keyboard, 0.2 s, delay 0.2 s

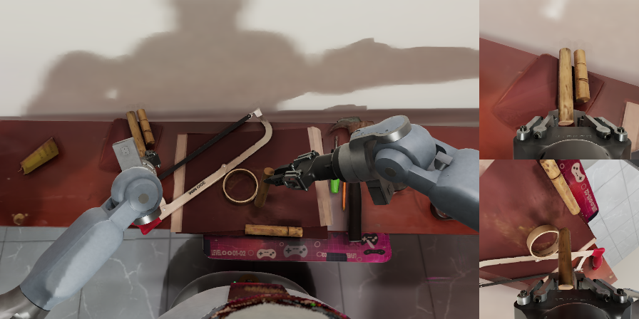R 67 824 236, -71 71 6, -49 -42 -76, 22. L -255 975 342, -20 82 54, 94 0 34, 23. Camera 993, 0 95 32, 100 0 0

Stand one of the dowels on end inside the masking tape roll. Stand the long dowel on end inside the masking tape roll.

R> a19 f4 s2 i10 q12 x22 L> x23
